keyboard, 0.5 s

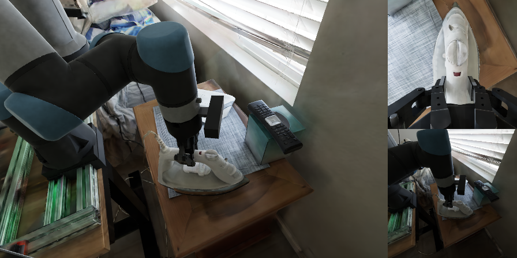R -56 400 276, 0 100 0, -21 1 -98, 32. Camera 559, -10 74 67, 99 13 0

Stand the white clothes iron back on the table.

> d5 f3 s28 q1 x32
